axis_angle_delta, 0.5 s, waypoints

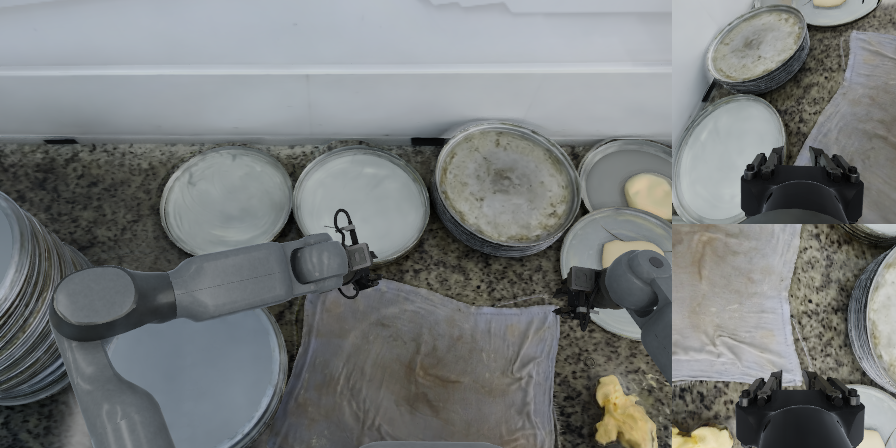R 469 -438 141, 19 7 -98, 98 -13 18, 32. L 535 -51 186, 36 -43 -83, -93 -27 -27, 39. Camera 72 34 1268, 46 0 -89, 1 -100 0

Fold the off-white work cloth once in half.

right position: 3.2 0.3 -9.0; rotation: -0.15 0.80 0.58 0.5; gripper: 3.0
left position: 3.3 -4.8 -13.2; rotation: 0.72 0.25 -0.65 28.2; gripper: 3.0
